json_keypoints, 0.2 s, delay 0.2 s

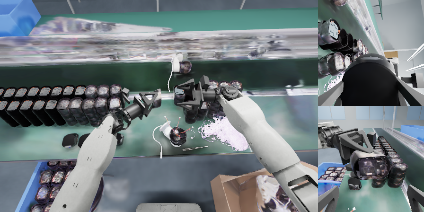R 568 -26 283, 1 100 -1, 100 -1 1, 89. L 559 88 272, 67 -73 -17, 0 -22 97, 61. Base. Head 0 58. Camera 160 60 834, 54 1 -84, 0 -100 -1
{"right": {"points": [567.3, -145.6, 283.8, 513.5, -25.2, 282.8, 622.7, -26.0, 283.4]}, "left": {"points": [479.2, 174.7, 292.1, 559.3, 78.5, 311.0, 558.9, 96.6, 232.3]}, "base": [0.0, 0.0, 0.000], "head": [0.000, 1.011]}

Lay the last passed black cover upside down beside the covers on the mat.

{"right": {"points": [552.8, -193.0, 283.5, 498.7, -72.6, 282.5, 608.5, -73.4, 283.2]}, "left": {"points": [448.9, 202.2, 306.4, 530.1, 114.3, 275.0, 529.8, 151.6, 227.7]}}
